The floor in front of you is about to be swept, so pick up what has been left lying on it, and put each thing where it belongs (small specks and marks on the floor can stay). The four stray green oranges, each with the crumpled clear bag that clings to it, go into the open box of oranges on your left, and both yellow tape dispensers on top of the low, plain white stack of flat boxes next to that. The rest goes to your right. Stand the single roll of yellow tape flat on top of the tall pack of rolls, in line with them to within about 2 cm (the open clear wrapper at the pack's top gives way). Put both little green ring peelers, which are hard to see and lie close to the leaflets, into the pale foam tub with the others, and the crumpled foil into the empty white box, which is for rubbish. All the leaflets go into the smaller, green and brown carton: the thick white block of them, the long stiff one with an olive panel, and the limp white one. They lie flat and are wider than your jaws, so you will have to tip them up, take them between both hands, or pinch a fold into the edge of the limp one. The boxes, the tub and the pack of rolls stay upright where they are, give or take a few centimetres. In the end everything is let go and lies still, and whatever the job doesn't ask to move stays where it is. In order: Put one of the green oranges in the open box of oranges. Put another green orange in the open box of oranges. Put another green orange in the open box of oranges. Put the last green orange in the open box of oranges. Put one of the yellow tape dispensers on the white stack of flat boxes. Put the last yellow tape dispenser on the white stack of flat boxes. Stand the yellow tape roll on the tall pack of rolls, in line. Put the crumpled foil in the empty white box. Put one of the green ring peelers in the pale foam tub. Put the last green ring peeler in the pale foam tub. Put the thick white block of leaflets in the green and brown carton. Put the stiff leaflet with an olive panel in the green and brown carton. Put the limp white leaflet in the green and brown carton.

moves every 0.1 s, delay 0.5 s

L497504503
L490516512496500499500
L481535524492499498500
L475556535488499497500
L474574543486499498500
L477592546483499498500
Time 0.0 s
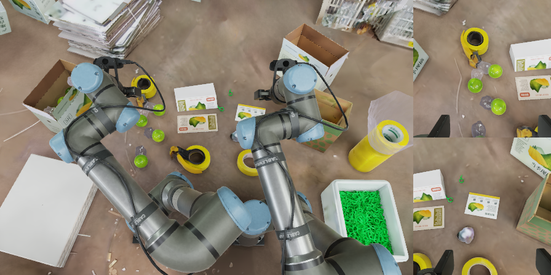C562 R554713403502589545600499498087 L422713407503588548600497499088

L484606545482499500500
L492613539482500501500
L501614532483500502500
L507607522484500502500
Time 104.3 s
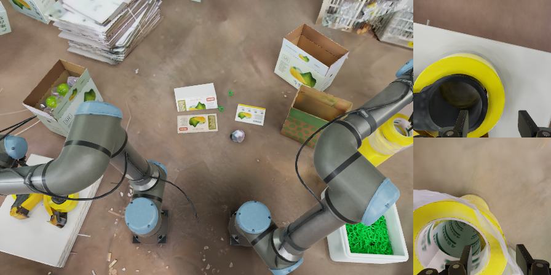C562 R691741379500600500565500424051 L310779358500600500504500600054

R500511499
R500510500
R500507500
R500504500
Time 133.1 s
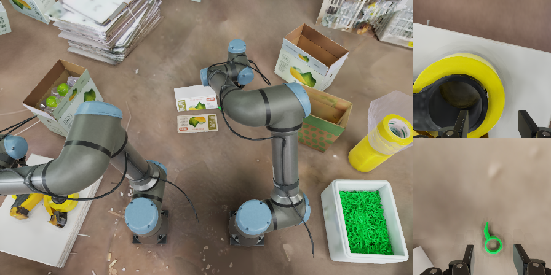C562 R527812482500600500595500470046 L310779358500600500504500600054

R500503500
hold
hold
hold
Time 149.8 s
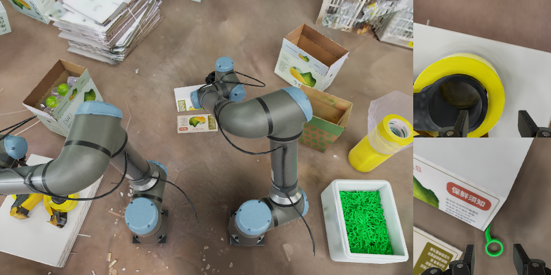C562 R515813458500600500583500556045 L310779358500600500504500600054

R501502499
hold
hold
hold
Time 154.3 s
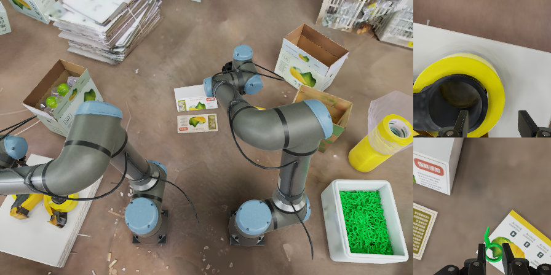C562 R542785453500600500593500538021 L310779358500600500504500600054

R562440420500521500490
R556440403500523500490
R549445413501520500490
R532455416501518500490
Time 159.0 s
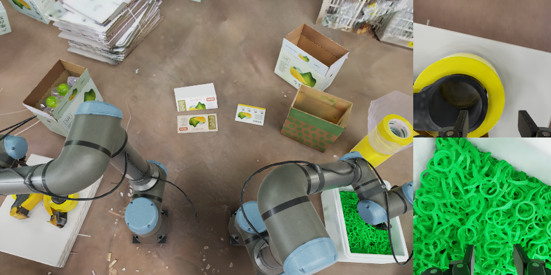C562 R646786313499600500544500410046 L310779358500600500504500600054

R500484500500500500512
R500485500500500500520
R500486500500500500510
R500491500500500500509
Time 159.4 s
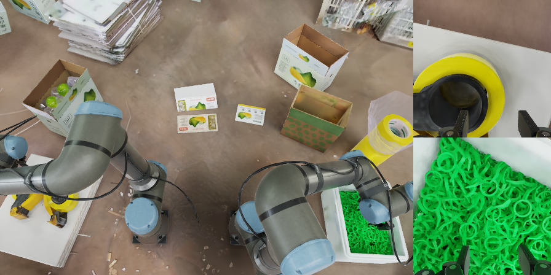C562 R646781313499600500544500410066 L310779358500600500504500600054

R500495500
hold
hold
hold
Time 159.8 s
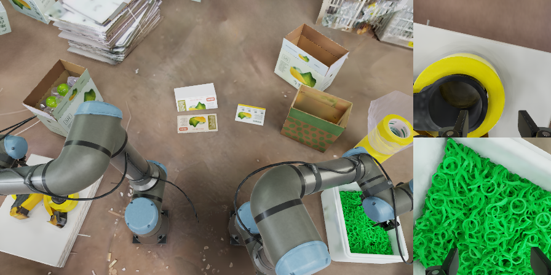C562 R646776313500600500544500410086 L310779358500600500504500600054

L500496500500500500518
L500492500500500500518
L499489500500500500532
L499489500500500500519
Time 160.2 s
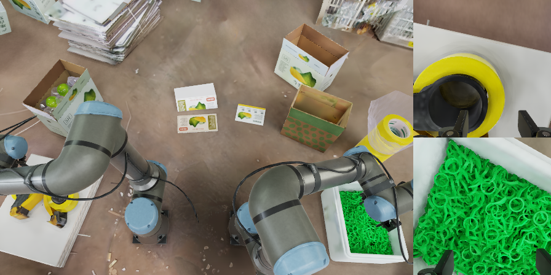C562 R646775313499600500544500410087 L310779358500600500504500600054

L499493500500500500515
L500496500
hold
hold
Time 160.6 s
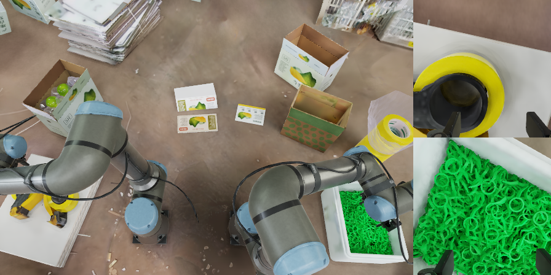C562 R646775313499600500544500410087 L310777358500600500504500600073

hold
hold
L501500502500501500500
L505500509501505499500
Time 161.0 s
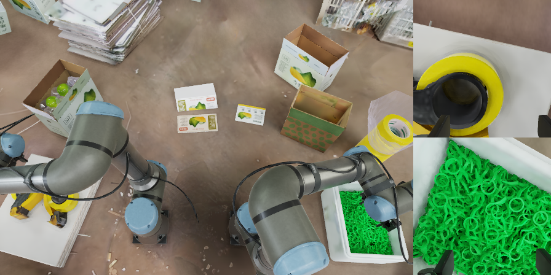C562 R646775313499600500544500410087 L310775358500600500504500600088

L512501520503511498500
L521501531505517496500
L528501540507522495500
L535502547508527493500
L542501552510531493500
L548500555511533493500
L554498557512535493500
L559497557513537492500
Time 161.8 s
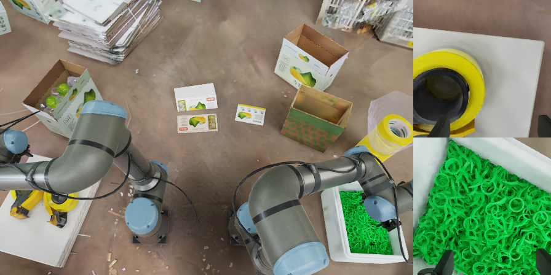C562 R646775313499600500544500410087 L316775367505600505522494597088

L564495556514538492500
L566493552516538493500
L568491549517537493500
L568491544517535493500
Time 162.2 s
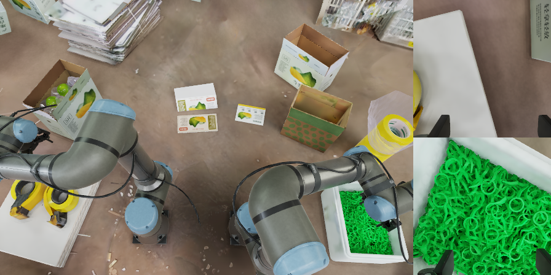C562 R646775313499600500544500410087 L333775387517598513557479580088

L567490540516533493500
L564490535516531494500
L560490529516528494500
L554490524515524495500
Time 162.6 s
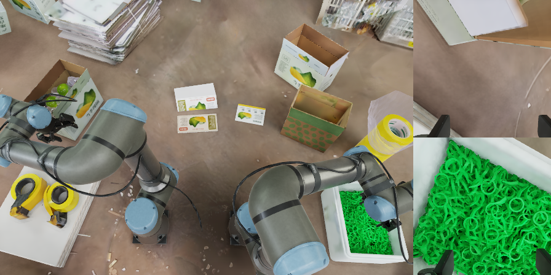C562 R646775313499600500544500410087 L356773406534592519583461539088

L547491519512520496500
L540493515510517496500
L529495510508512497500
L517496506505507498500
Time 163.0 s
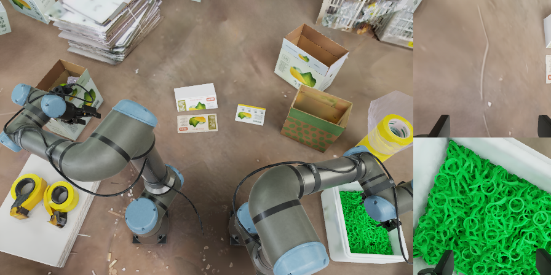C562 R646775313499600500544500410087 L380769419550584520586450495088

L508499502502503499500
L503500501
hold
hold
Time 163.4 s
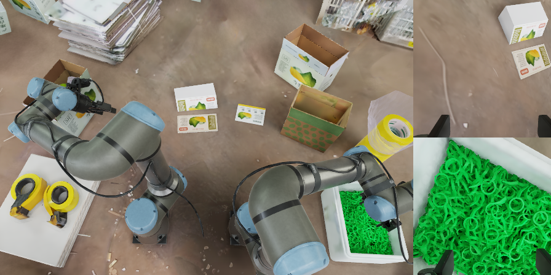C562 R646775313499600500544500410087 L395766424559579519580448469088

hold
hold
hold
L504503507502503500500
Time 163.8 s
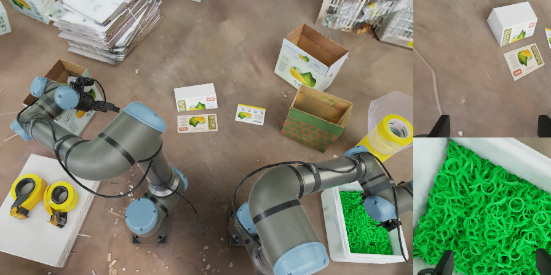C562 R646775313499600500544500410087 L397765425560578519579448466088

L514512526507510498500
L531524553514520495500
L551538575520528492500
L571550585524533490500
L588559584526534489500
L599563575526532488500
L599562560523528489500
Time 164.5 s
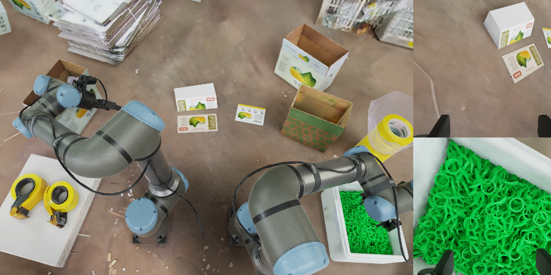C562 R646775313499600500544500410087 L401769433564575518573449454088

L585553541518522490500
L557535523512514494500
L526516509506506497500
L506504502
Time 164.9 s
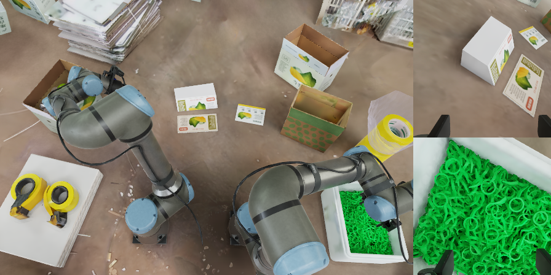C562 R646775313499600500544500410087 L431789463579560509539462416088

hold
hold
hold
L504503500
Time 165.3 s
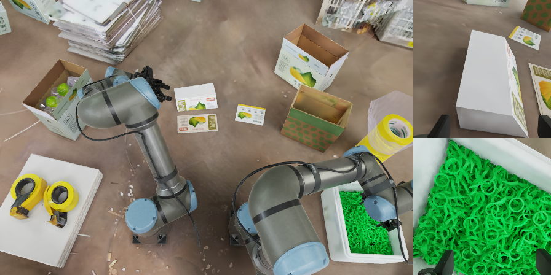C562 R646775313499600500544500410087 L455803473586551502517476404088

L508504500
L513506500
L513506500
L513507500
L513507500
L514508500
